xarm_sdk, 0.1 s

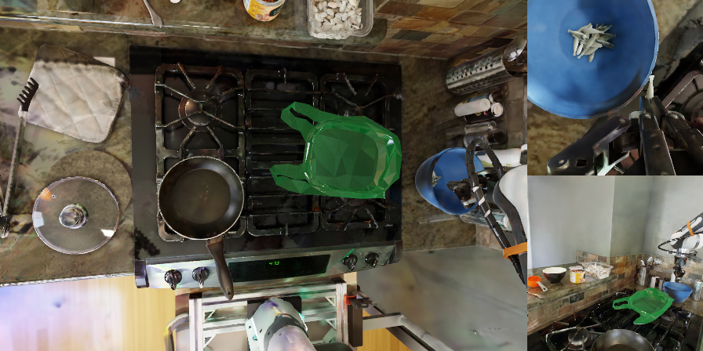R 416 -415 177, 0 -3 -100, -61 79 -2, 6. Camera 452 209 770, -1 -21 -98, 0 -98 21
arm.set_servo_cartesian([415.8, -415.1, 177.3, -178.7, -0.8, -142.4])
arm.set_gripper_position(56)

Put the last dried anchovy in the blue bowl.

arm.set_servo_cartesian([419.7, -465.1, 164.5, -180.1, 0.2, -148.3])
arm.set_gripper_position(0)
